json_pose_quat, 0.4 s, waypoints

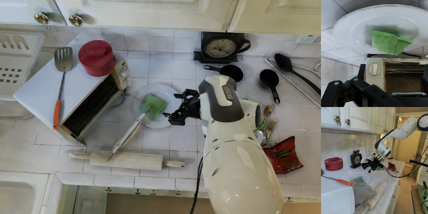R 621 -44 98, 44 67 -60, -84 55 0, 87. Camera 261 16 887, 41 -3 -91, -8 -100 -1
{"arm": {"position": [0.621, -0.044, 0.098], "rotation": [0.394, -0.425, 0.786, 0.214], "gripper": 0.087}}

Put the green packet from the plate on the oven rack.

{"arm": {"position": [0.652, 0.008, 0.023], "rotation": [0.395, -0.415, 0.794, 0.205]}}
